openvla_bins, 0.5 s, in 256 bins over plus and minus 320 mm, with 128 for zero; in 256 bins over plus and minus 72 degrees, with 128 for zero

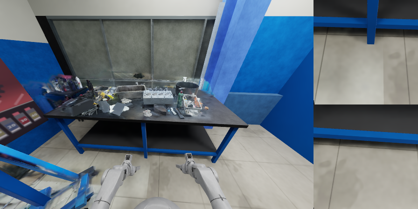R 237 536 771, 0 49 87, 100 -1 1, 119. L -211 543 760, -1 50 86, 100 3 -1, 119. Base. Camera 665, 2 -86 -50

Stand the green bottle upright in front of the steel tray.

128 128 128 128 128 128 253 159 94 129 142 136 136 253 128 128 128
